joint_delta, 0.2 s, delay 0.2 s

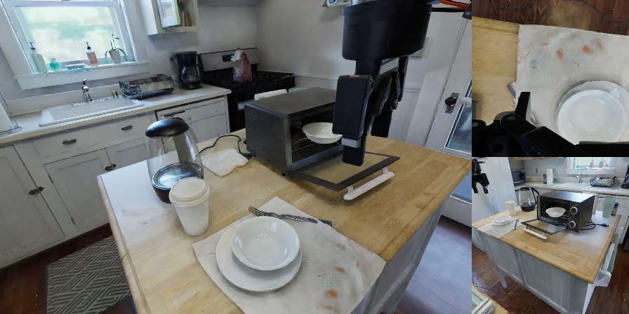R joints 7 -16 15 -135 2 116 15, 406 168 266, -6 -5 -100, -10 99 -4, 89. Camera 298 463 407, 71 -53 -46, -63 -78 -7

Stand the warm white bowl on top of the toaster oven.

R459470446435533595539490
